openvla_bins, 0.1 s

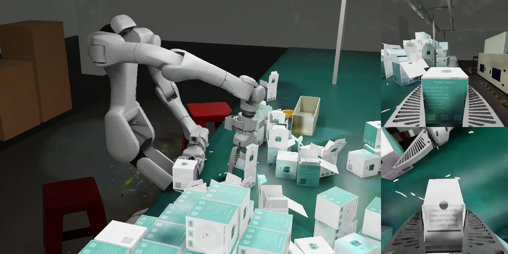R 202 165 1816, -11 90 43, 67 -26 70, 99. L -16 183 1832, -22 40 -89, -98 -7 20, 97. Camera 861, 0 -94 -34

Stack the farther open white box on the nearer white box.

128 129 127 128 128 128 192 128 128 128 128 128 128 201
